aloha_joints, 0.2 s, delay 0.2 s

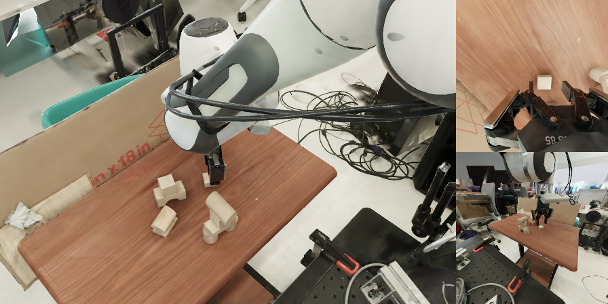R joints -6 29 2 -117 -3 147 -62, 595 -45 43, 0 0 -100, -86 51 0, 58. Camera 161 310 736, 49 -45 -75, -68 -73 0
[-0.107, 0.511, 0.027, -2.039, -0.049, 2.566, -1.078, 0.65]

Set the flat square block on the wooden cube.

[-0.096, 0.523, 0.018, -2.029, -0.040, 2.570, -1.077, 0.66]
